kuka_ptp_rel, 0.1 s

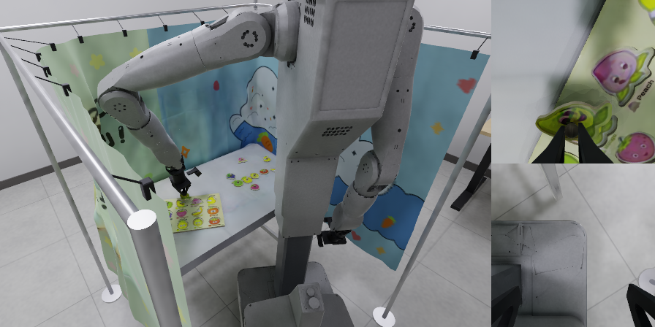R joints 22 0 0 39 0 6 0, 85 -210 -210, 39 0 -92, 0 -100 0, 89. L joints 3 71 -65 -86 22 19 14, 248 490 52, 11 -7 -99, -87 -49 -6, 11. Torso joints -52. Base. Head 17 69. Camera -868 326 968, 82 -10 -56, -12 -99 0

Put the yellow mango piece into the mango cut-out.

L: PTP_REL {A1 -0.06, A2 -0.07, A3 -0.02, A4 0.00, A5 0.00, A6 -0.02, A7 0.02}
L: GRIP(0.0)
